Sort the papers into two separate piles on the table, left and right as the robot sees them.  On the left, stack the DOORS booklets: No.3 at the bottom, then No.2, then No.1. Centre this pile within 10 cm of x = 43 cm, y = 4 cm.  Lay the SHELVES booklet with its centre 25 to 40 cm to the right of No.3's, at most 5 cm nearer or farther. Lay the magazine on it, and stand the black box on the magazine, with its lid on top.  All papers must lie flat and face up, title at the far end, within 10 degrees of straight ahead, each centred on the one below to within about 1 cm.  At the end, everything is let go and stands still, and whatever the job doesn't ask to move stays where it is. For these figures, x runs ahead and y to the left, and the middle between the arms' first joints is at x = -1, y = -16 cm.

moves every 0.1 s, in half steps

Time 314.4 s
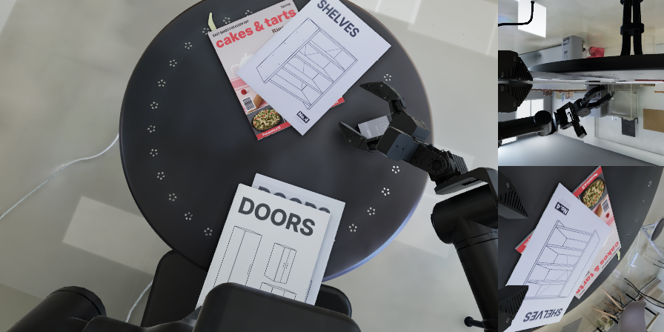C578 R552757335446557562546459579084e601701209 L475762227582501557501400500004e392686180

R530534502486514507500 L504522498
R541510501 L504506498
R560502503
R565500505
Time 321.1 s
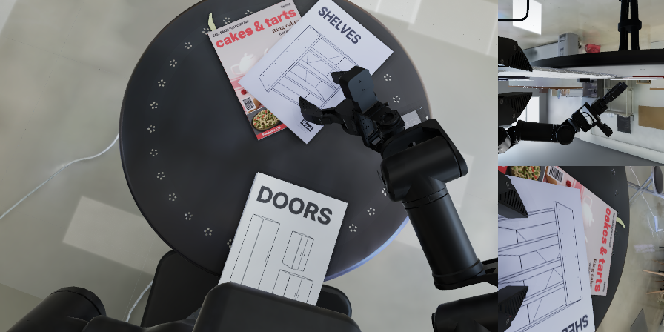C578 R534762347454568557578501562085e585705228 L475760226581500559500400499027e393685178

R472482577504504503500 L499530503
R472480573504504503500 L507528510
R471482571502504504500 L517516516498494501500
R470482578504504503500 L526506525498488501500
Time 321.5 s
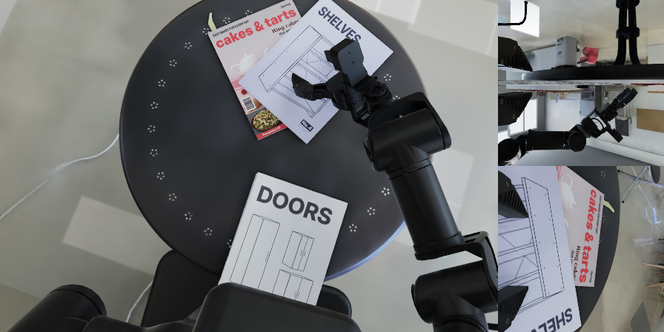C578 R530762361456568558581502559085e576701240 L478765228579501561501400500027e397689178

R470480574504504503500 L527498527498486501500
R472480568 L526498525498488501500e529502478
R475482562502502504500 L523498522499490503500
R477482557502504504500 L515500521499490503500
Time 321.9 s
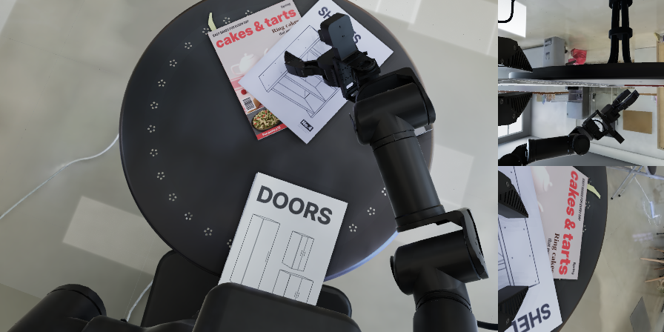C578 R527762373457568559583503556085e567695251 L483764233574502568502400501027e402690174

R479482547e473456543 L511500517499490503500
R482482534e485464532 L510500511498494501500
R493492522 L505498504
R489500510
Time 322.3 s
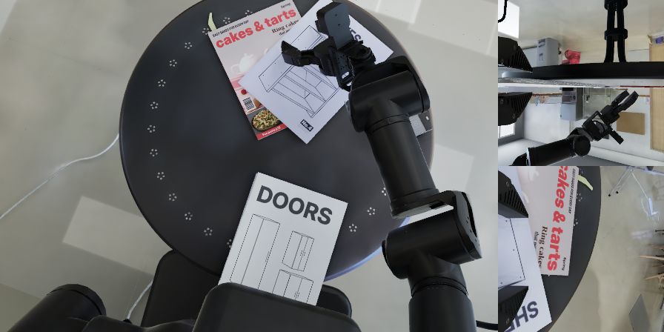C578 R526762377458568560583503556085e563689257 L485764235571503570502400502027e404690173

R489504505 Le490504512
R488502506 Le488506513
R486496507
R488500504
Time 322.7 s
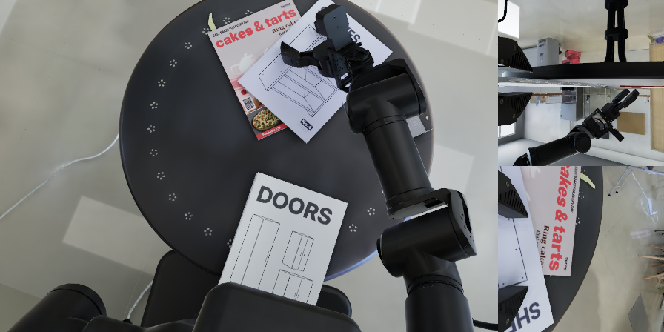C578 R525764378457567560583503556085e561688257 L485764235571503570502400502027e403691174

R490506503
R491508500
R492508497e502494504
R493506495e505496502
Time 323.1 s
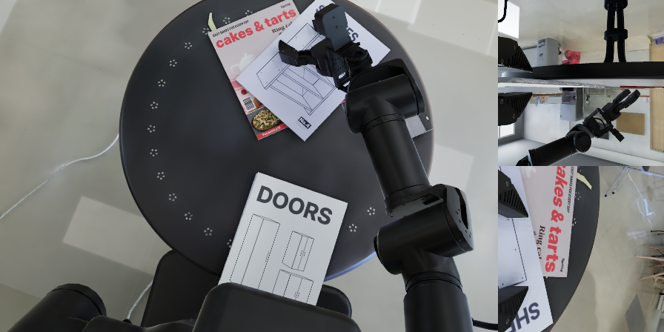C578 R524764379457566561583503556086e560687258 L485764235571503570502400502027e403691175

R497506495
R497506495
R497506495
R497506495
R497506495
R498504496
R498504496
R498506496
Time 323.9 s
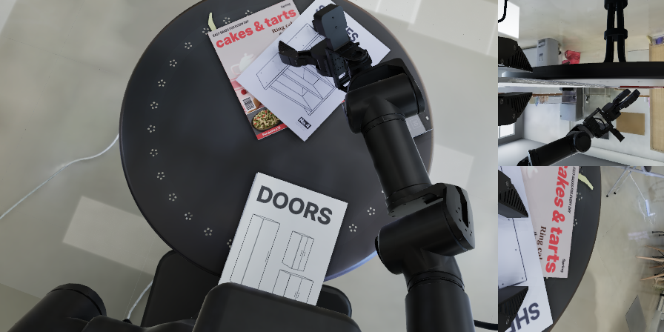C578 R524764379457566561583502556086e560686259 L485764235571503570502400502027e403691175

R498504496
R498504496
R498504496
R498478496
R497452495
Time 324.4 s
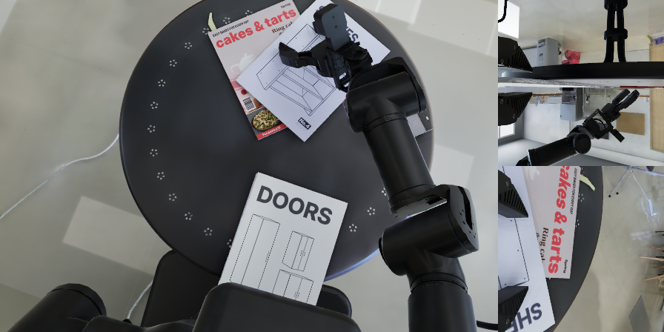C578 R525764377457568559583503556086e563688257 L484764235571503570502400502027e403691175

R502456472504496500500
R500468453507492501500
R504490442504492500500
R503486445504492500500
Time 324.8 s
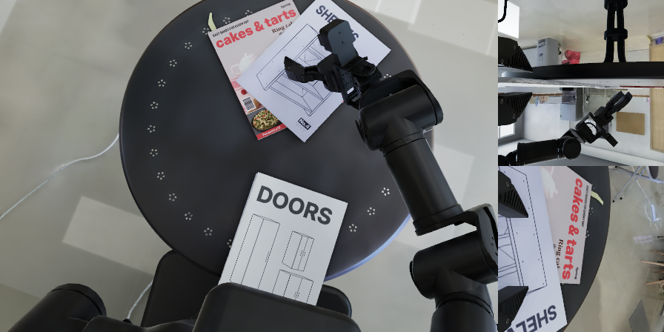C578 R527761367456568558581501559085e576694248 L484764235571503570502400502027e403691175

R501482441505490502500e565514451
R504484446505490502500e558508455
R502502472504494500500
R492516497
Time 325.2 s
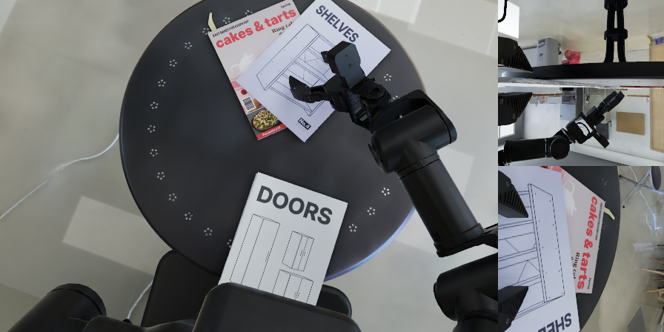C578 R529763358454568557578501562085e584697241 L484764235571503570502400502027e403691175

R489520505
R489514505
R494514496
R500518487
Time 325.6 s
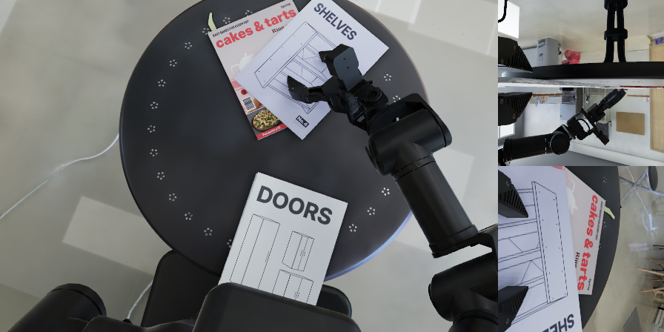C578 R528764359453566559578500563086e583698240 L484764235571503570502400502027e403691175

R504518473
R510518463
R516518452
R522518446
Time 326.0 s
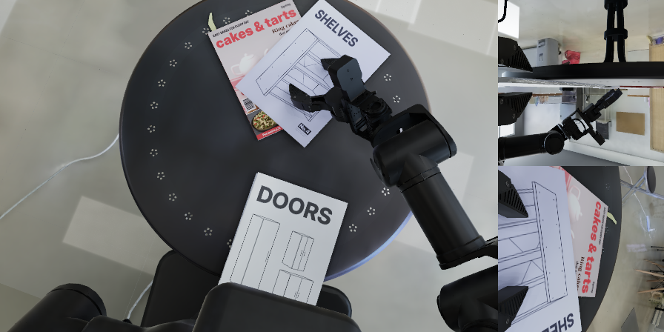C578 R529764353452565559578500563086e587699236 L484764235571503570502400502027e403691175

R516518461
R514518466
R516518461
R516518461
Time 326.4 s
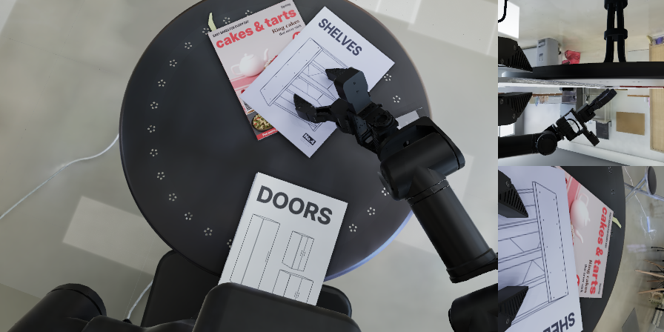C578 R532764348452565559578500563086e591700231 L485764235571503570502400502027e403691175

R514518466
R511518469
R511518472
R511516474
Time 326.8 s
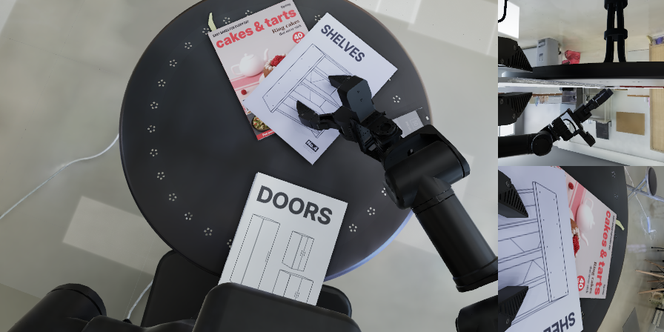C578 R533764344452565559578500563086e594700227 L485764235571503570502400502027e403691175

R511516474
R511516474
R510516479
R506516486
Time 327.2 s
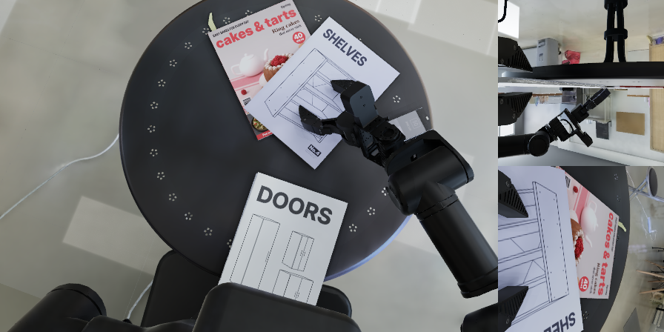C578 R534764342452565559578500563086e595700225 L485764235571503570502400502027e403691175

R505516488
R505516488
R503516489
R503516489
R503516489
R503516489
R503516489
R503516489
R503516489
R503514489
R503514489
R503516489
R503490489 L500500500500500500472
R503464489 L500500500500500500473
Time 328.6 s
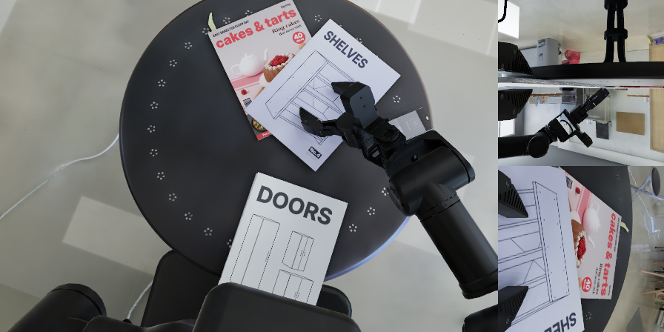C578 R535764340453567557578501563086e595699226 L485764235571503570502400502012e403691175

R495466525500504500500 L500500500500500500482
R480470566506506504500 L500504500499500503495
R469474581510508506500 L499504498
R470476583510508506500
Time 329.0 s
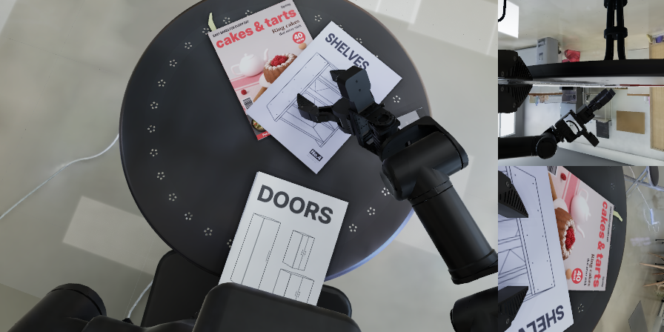C578 R533763350456566560581501558085e590699232 L485764235571503570502400502005e403691175

R470478583507508505500
R470474583507508505500 Le493504508
R469474581508508507500 Le493504508
R472476582508508507500
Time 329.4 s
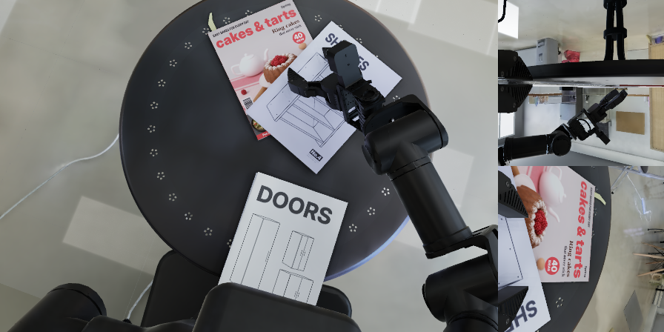C578 R529763364458564564585502553085e579698242 L485764235571503570503400502005e402691175

R471474580507508505500
R472472582509508504500
R470472583510508506500
R471476580507508505500
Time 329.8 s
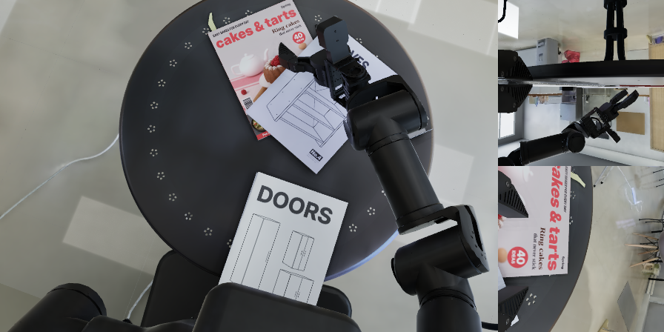C578 R524762378461561569588503548085e567694252 L485764235571503570503400502005e402691176

R482492552505506504500
R489506526
R497514511
R496506509
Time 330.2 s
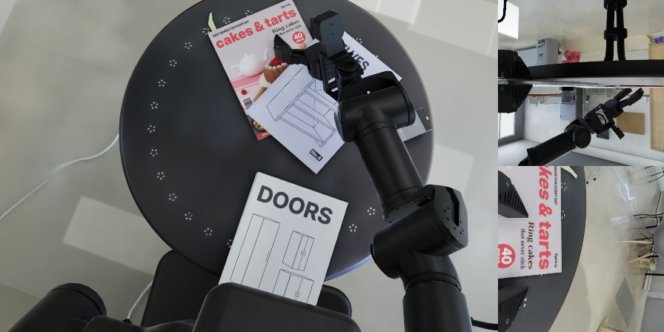C578 R523765382460559571589505545085e558688258 L485764235571503570503400502005e401690176

R493504499504496495500 L498470501
R490508489502494495500 L498440501
R490508489 L500450500
R489508483 L478462514502496495496
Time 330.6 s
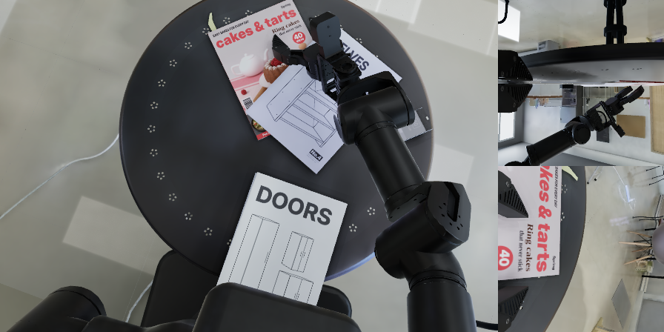C578 R522764382460558571588502547085e559688258 L483758235571506570504400504004e397685175

R486508478498496501500 L454462528500492496496
R486508478 L449460528501492497496
R485508474498496501500 L447470529501492497496
R479510468500494500500 L440480533501492497496
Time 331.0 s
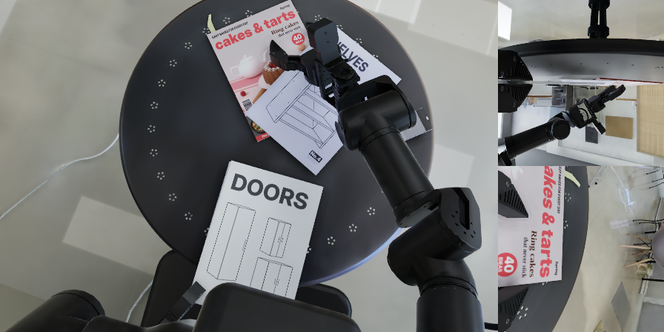C578 R520764379459558570587503549085e565690255 L472754240567507574503400507004e391680176

R476510463500494500500 L438482536502492499496
R481510472 L457482526502494499496
R478510466496494500500e526502489 L457482526501494497496
R475510456496492500500e533504485 L446482530501492497496
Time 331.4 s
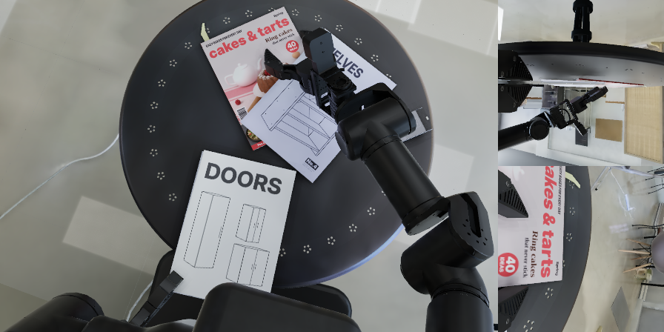C578 R516764373456558569586503551086e570692252 L461754246563509577503400509004e386676179

R474508453499490498500 L438480536502492499497
R479508464 L459482525503494496496
R476508463497494499500 L459482525503494496496
R473508456497494499500 L447484529501492497496
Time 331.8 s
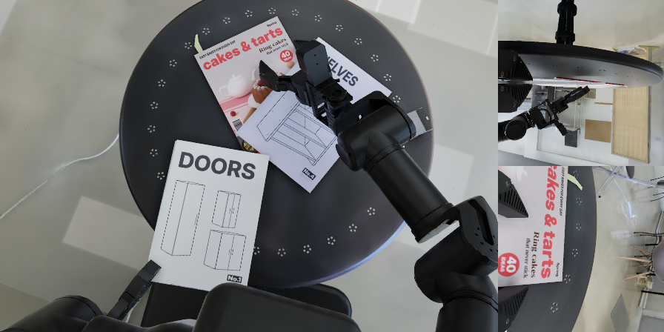C578 R513764367455558568584502554086e576694249 L450753251558511581503401511004e382672182

R470508450498492501500 L439482534502492499497
R476508463498494501500 L459482525502494499497
R478508462497494499500 L459482525502494499496e494480501
R473508456497492499500 L447482532501492497496e490478503
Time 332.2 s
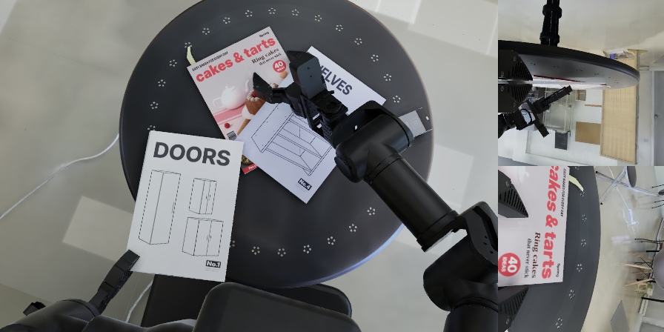C578 R509764360452558566582502557086e579695246 L439752256554513583502401513004e379668184

R470508450498492501500 L436482537501492497496
R478508462498494501500 L459482525504496498497
R478508462498494501500 L463484528504494498496
R473506456497494499500 L452486538501492497496
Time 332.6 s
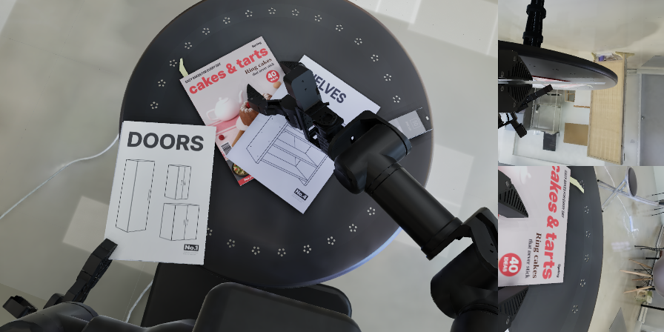C578 R505764353450558564580502560086e582696243 L428751262549514586501401515004e377665187

R469506448497492499500 L445482546502494499497
R476506461498492501500 L464482532502496499496
R479506464498494501500 L479484542
R475506455498494501500 L479486560501496497497
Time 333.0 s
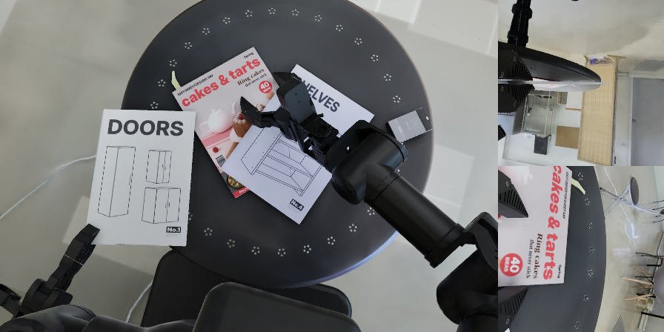C578 R501764346447558562578502563086e584697240 L419751270546516587501402517004e374662191

R469506448498492501500 L477480574e493502513
R476506463498494501500 L490482550e499502503
R479506464499494498500 L502484553
R475506456499492498500 L513488565
